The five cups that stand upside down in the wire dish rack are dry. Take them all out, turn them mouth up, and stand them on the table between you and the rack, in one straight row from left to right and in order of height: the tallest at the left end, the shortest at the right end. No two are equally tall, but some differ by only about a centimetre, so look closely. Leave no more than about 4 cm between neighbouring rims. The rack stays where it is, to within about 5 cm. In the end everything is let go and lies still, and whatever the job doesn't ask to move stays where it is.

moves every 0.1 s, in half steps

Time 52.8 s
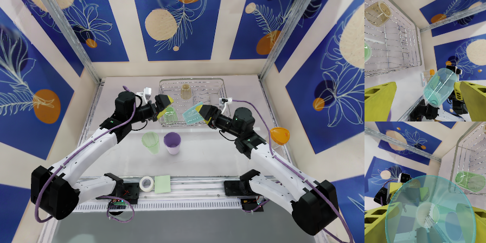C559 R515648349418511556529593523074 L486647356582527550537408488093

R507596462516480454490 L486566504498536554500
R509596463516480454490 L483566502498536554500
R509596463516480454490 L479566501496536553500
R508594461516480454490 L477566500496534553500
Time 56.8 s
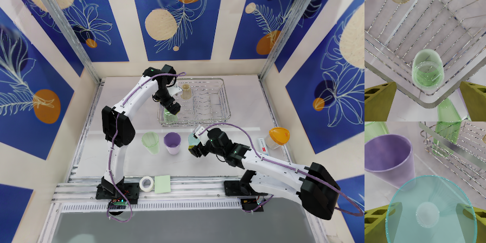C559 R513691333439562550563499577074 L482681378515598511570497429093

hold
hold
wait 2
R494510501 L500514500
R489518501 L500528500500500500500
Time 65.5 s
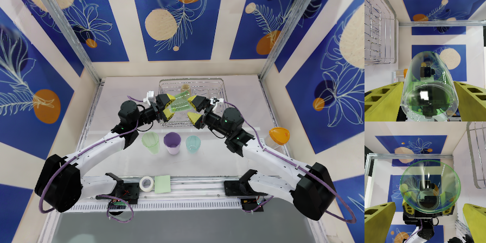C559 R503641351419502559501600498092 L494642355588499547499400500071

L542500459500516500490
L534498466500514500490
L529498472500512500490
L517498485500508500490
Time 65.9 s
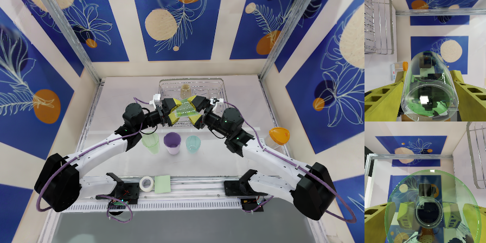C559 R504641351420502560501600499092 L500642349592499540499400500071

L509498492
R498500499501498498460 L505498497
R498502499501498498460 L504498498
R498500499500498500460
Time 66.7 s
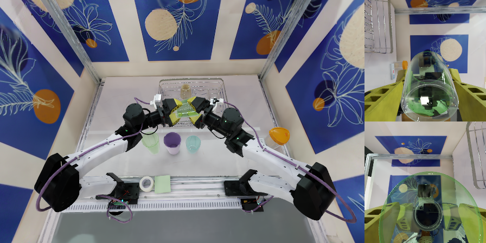C559 R503642351420502560502600499080 L501642348592499539499400499082

L503500500497502500521
hold
L499504502
L499508502
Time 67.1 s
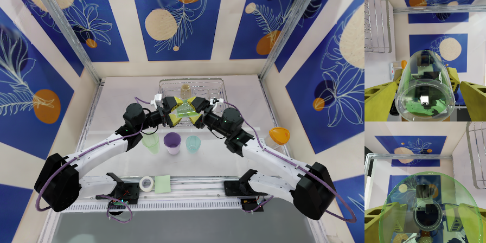C559 R503642351420502560502600499080 L501641348592498539498400499093

R509498502 L488508499
R518498504 L478508495
R538500507501498498490 L461512492499500504500
R555502508 L445518489499500507500
R559516496507496488490 L451538507502502520500
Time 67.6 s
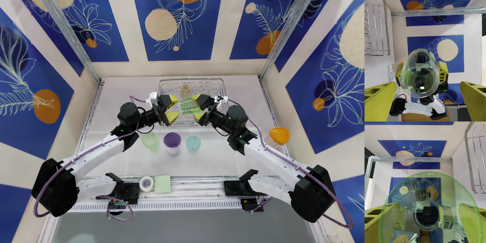C559 R510641355421501561502600500080 L496638349591496540497400495093

R555532479510490477490 L469558524505504532500
R544560463513486464490 L490576548508504545500
R536582457513484454490 L505576565512506550500
R521576461507486462490 L507566549509506540500
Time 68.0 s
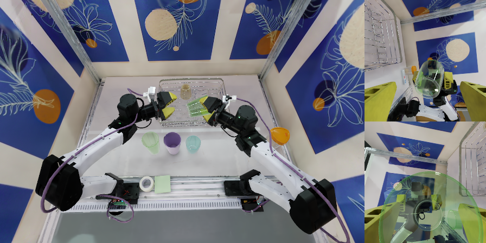C559 R517644353420506560515598510080 L494642357591507541514402487093

R521578461508486461490 L504572549508504542500
R528582461512488456490 L502576555511504544500
R526572467507492465490 L501562547507504536500
R529576464508490461490 L498568554509502540500
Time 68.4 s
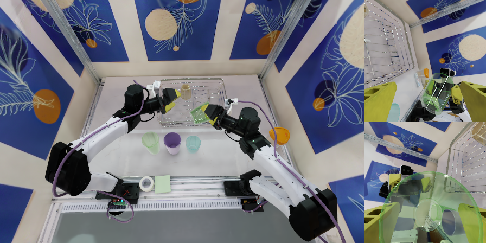C559 R521650349420515558531593519080 L495647365590519540529407479093

R528582461509488456490 L497574559510500546500
R526574467506490464490 L498564552509498537500
R528580461508490461490 L494574559508498542500
R531586458509488456490 L492580565510496546500
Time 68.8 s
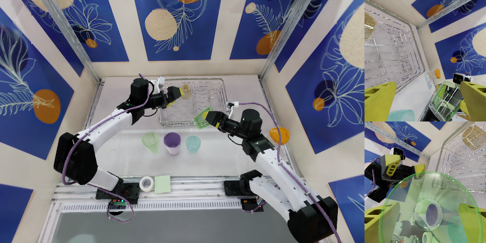C559 R524655347421523557544586527080 L497650371587527541541413472093

R527574463504490465490 L491568557507496539500
R530578462507490462490 L489574560508496542494
R532584459509490459490 L488580564508496547494
R527576463504490465490 L489568555506496538500
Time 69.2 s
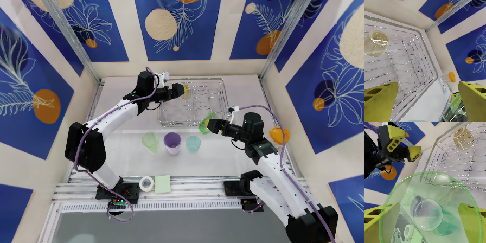C559 R529663343425533557559572537080 L498655383581538545556426463087

R530578462507490462490 L488578557507496543500
R534582463508492458490 L489584560508496547500
R530574465504494465490 L492570552506498541500
R536578464507496462490 L491578557507496543500
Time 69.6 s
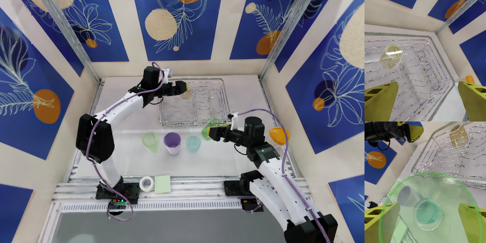C559 R533669339428540556568558545080 L498659393573546550567439458087

R542586467509496456490 L491584559507496549500
R537578473504498462490 L493574548505498539500
R539582470507498459490 L494582549504498544500
R543586468508496455490 L495588552506498548500
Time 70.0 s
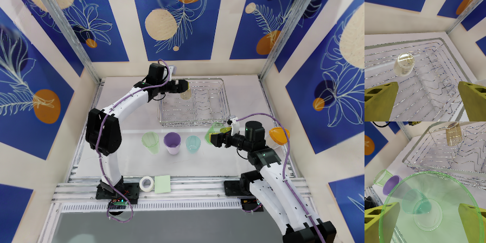C559 R537676336433547558575541552080 L499664403564553556576454455087

R539576470504498462490 L497574543505500539500
R537578473505498461490 L499588543504500544500
R533578475505498461490 L499592540502498545500
R528576474504500462490 L502586540503498541500
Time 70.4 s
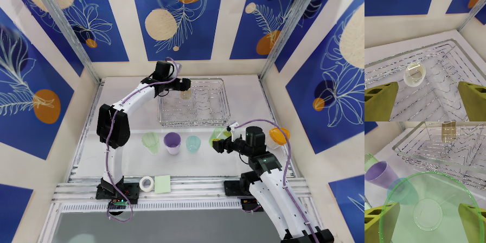C559 R541682334441552561579524557080 L501668412556557560582471452087

R515572481502500466490 L502590530502498540500
R504560488501500470490 L500588523500498536500
R502554497501502473490 L500580523500498533500
R506550505501506476490 L499576517498498529500
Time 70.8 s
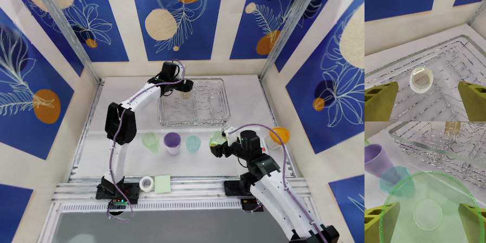C559 R540686332444556561578511561080 L503674417549560564585484450087

R508544509503506480490 L497572510496498525500
R509536507502508484490 L495568506495498522500
R507530508503506487490 L496566505494498521500
R501528508504506488490 L498564506494498521500
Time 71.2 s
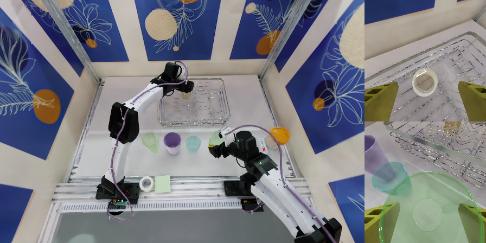C559 R539689333448558562579505561080 L503676419545560566586490450087

R498532509503504487490 L499566507492498519500
R498532509503504487490 L499570504492498519500
R505528507500506490490 L496568499491498518500
R509524505501508493490 L494566495490498515500
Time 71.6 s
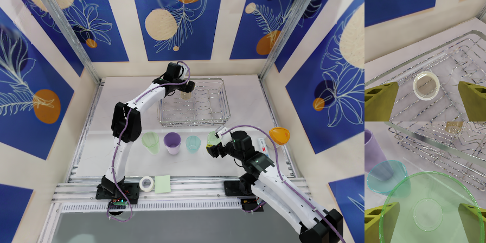C559 R537690334450560562578501562080 L504678421543561567586494450087

R512520501501508496490 L492558494490498513500
R510522500500506497490 L492556494489498511500
R511522499498506496490 L492556494489498511500
R510522497497506498490 L492556494489498511500
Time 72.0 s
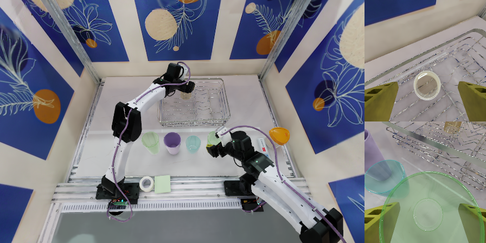C559 R538691334451560564579499561080 L504679421541562567587495451087

R508518499 L495550493490498510500
R504510498 L495536493492498507500
R503504500 L498516496
hold
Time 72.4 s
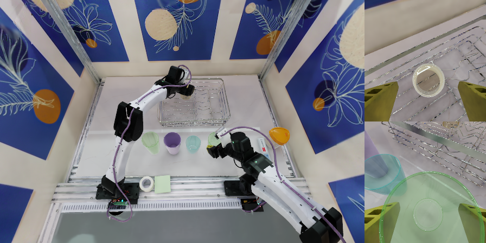C559 R539693334453561564580498560080 L503685420539566564587497451087

hold
hold
R493510499 L503512502
R487518500502500501490 L508524506
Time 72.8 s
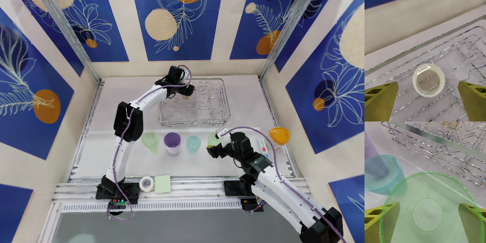C559 R538694334453561564580499560080 L503685420538566564587497451087

R482528501 L513544516
R481534505503500500490 L517560524
R488534509 L519552528
R493530509 L518530529509500495500
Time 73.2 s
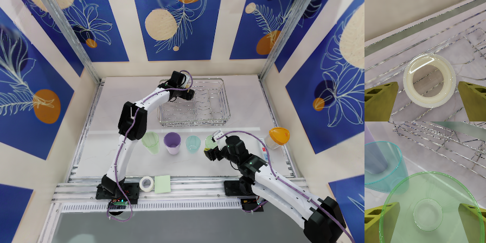C559 R536700333453562562579499561080 L504697420536571561587497451087

R497516510508504503490 L515494527513500493500
R494510511508502503490 L515472527515500491500
R495500509506502502490 L513468523515500491500
R497498508 L512472520512500491500
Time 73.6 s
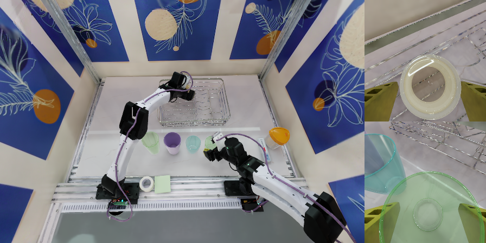C559 R536703334453560564580498560080 L505699422537570562587497451087

R496496505 L509478517511500493500
R498498503 L509480515509500495500
L507482513509500495500
L505486509507500495500
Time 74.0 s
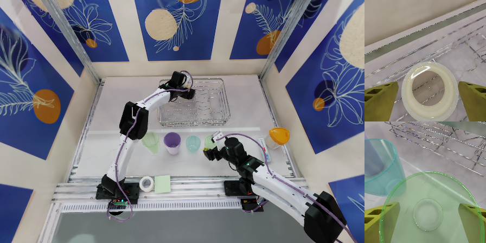C559 R536703334453559565580498559080 L505697423538567564587497451087

L503492505
hold
R500500500500498500514 L498502499500500500460
R500498500500498500514 L500502497497500500460
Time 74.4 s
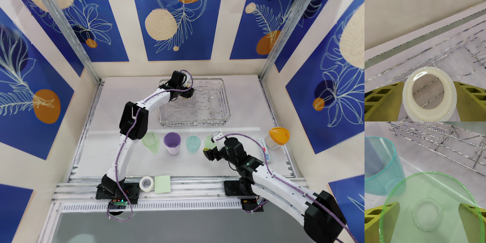C559 R536703334453560565580498559086 L506695424539565565587497451066

R500500500500498500513 L500504497497500500460
L498504496497500500460
L498504496497500500460
L498504496497500500460
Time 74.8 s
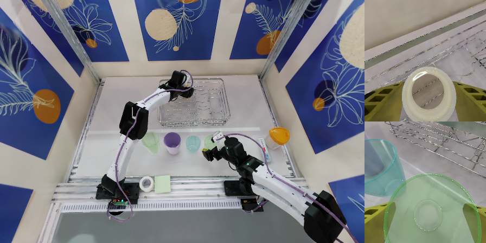C559 R536702334453559566580498559092 L506695424539565566587497451064

R503498492 L498492496
R508492486 L497480495500500500490
R518478474496500499500 L496448492507500498490
R527466463 L495416491511500496490
R534444453489500504500 L494384485515500494490
